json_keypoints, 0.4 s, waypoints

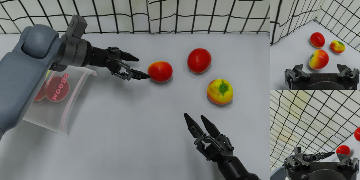R 398 -149 180, 90 44 -5, 23 -56 -80, 93. L 595 -49 62, 0 -86 -51, -85 -27 46, 93. Camera 110 6 941, 43 -3 -90, -6 -100 0
{"right": {"points": [290.1, -201.3, 185.3, 385.1, -117.7, 224.8, 410.8, -180.2, 134.7]}, "left": {"points": [595.3, 54.0, 123.4, 547.1, -64.2, 87.8, 642.6, -34.0, 36.3]}}

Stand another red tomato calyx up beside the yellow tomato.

{"right": {"points": [290.0, -201.2, 185.3, 385.0, -117.6, 224.9, 410.7, -180.4, 134.6]}, "left": {"points": [603.2, 3.9, 94.9, 548.7, -112.9, 63.5, 640.7, -85.0, 3.9]}}
